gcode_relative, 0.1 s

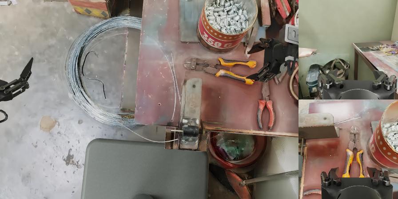R 472 -278 99, 0 37 -93, 100 -5 -1, 73. L 414 326 246, 93 -26 -26, -27 -96 2, 89. Camera 163 -18 1109, 19 1 -98, 7 -100 0

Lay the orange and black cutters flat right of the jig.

T1 G91 G1 X1.5 Y-0.6 Z0.0 A0.0 B-0.1 C0.0 S73.7
